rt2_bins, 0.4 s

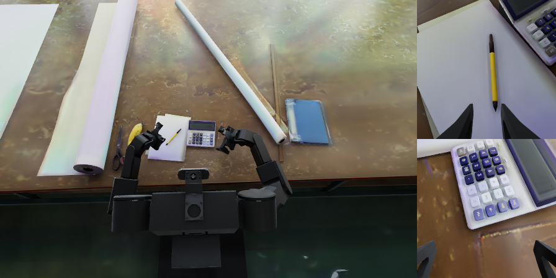R 454 -125 62, 25 65 -72, 93 -36 0, 99. L 470 198 79, 51 -42 -75, -64 -77 -1, 28. Camera -150 -34 1213, 47 -2 -88, -3 -100 1

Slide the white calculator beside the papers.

1 128 128 128 128 128 128 0 128 128 128 128 128 128 179
